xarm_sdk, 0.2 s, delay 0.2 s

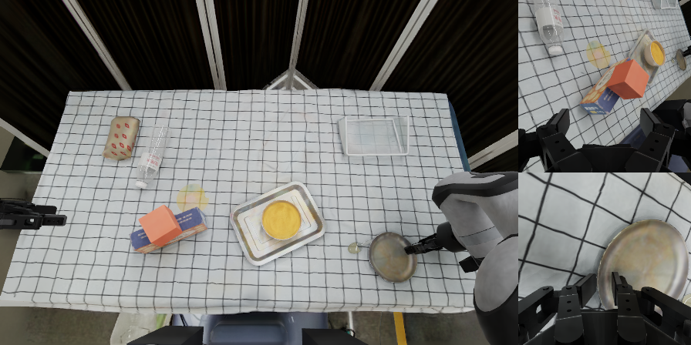R 323 -455 20, -13 31 -94, -34 88 34, 21. L 345 420 243, 14 -65 -75, -36 -73 58, 78. Camera 219 -12 833, 37 0 -93, 2 -100 1
right.set_servo_cartesian([323.2, -455.2, 20.4, 160.2, -0.3, -158.5])
right.set_gripper_position(213)
left.set_servo_cartesian([345.2, 419.9, 243.4, 142.2, -19.5, -11.6])
left.set_gripper_position(777)

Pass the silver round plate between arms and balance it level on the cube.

right.set_servo_cartesian([322.2, -453.2, 22.4, 159.9, -0.2, -158.4])
left.set_servo_cartesian([345.2, 419.8, 243.3, 142.2, -19.5, -11.6])
left.set_gripper_position(776)
